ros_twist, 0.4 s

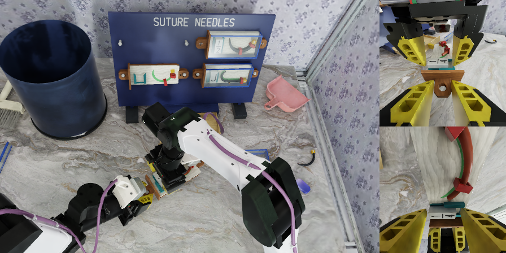R 297 -15 66, -15 19 -97, -85 -53 2, 57. L 262 25 54, 49 -80 -35, -85 -53 1, 28. Camera -1 2 841, 51 -11 -85, -4 -99 11

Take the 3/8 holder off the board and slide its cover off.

right_twist: {linear: {x: 0.000, y: 0.002, z: 0.000}, angular: {x: 0.00, y: 0.00, z: 0.00}}
right_gripper: {position: 0.056}
left_twist: {linear: {x: 0.000, y: 0.000, z: 0.000}, angular: {x: 0.00, y: 0.00, z: 0.00}}
left_gripper: {position: 0.014}
